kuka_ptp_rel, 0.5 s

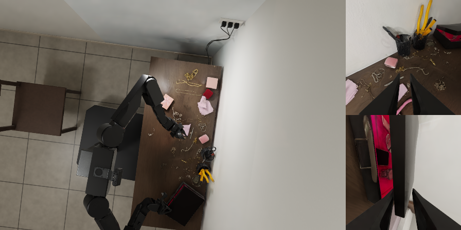R joints -61 53 114 -109 4 -34 68, 437 -273 104, 86 -22 -46, 42 -20 88, 37. L joints 59 -63 -100 110 70 23 5, 444 240 133, 79 -44 -42, -51 -86 -7, 21. Camera 283 426 2003, 3 -3 -100, 98 20 2

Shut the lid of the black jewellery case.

R: PTP_REL {A1 3.21, A2 -0.86, A3 -0.20, A4 -0.03, A5 3.12, A6 -1.06, A7 2.59}
R: GRIP(42.9)
L: GRIP(22.1)
